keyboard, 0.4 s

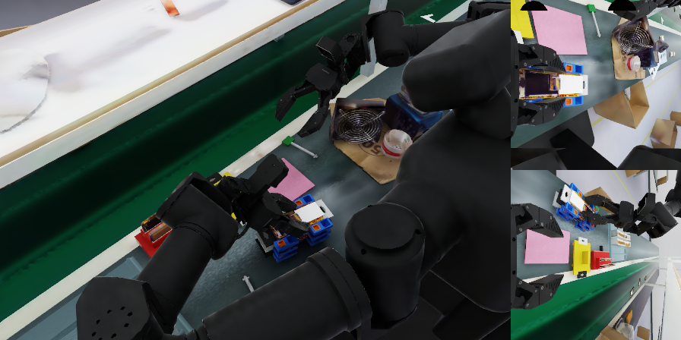R 87 709 738, -61 55 -57, -68 0 73, 75. L 99 770 503, 61 72 32, 46 0 -89, 52. Camera 862, 0 77 64, 100 0 0

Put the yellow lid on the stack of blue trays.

R> x1 L> f2 z18
